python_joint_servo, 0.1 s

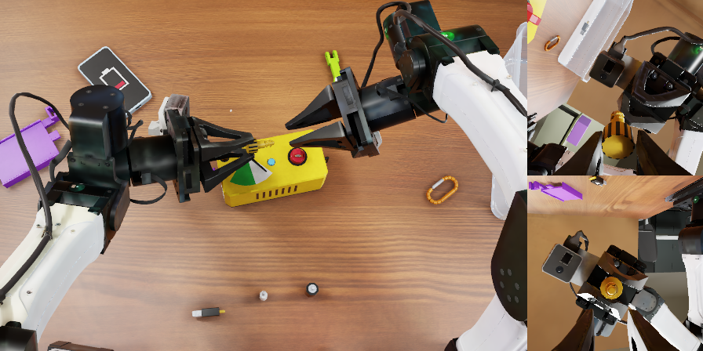R joints 12 106 82 -65 -70 88, 303 -21 213, -19 92 -34, -98 -21 -2, 20. L joints -10 79 36 14 65 -93, 287 46 205, 22 -96 -20, 53 -5 85, 18. Camera 19 35 906, 31 -2 -95, -1 -100 1
right.servo_j([0.216, 1.858, 1.430, -1.134, -1.214, 1.542])
right.gripper.move(0.020)
left.servo_j([-0.179, 1.377, 0.622, 0.246, 1.138, -1.623])
left.gripper.move(0.018)

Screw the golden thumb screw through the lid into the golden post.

right.servo_j([0.212, 1.864, 1.434, -1.140, -1.216, 1.523])
left.servo_j([-0.180, 1.375, 0.632, 0.230, 1.129, -1.613])
left.gripper.move(0.000)
